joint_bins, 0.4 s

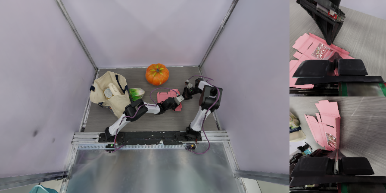R joints -16 114 73 -50 -38 -14, 328 -300 26, 15 60 -78, 0 -79 -61, 4. L joints -64 139 88 30 -1 0, 278 -266 20, 42 -83 -36, -89 -46 0, 0. Camera -170 16 951, 50 2 -87, -1 -100 -3

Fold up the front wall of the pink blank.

128 128 128 128 128 128 0 128 128 128 129 127 129 0
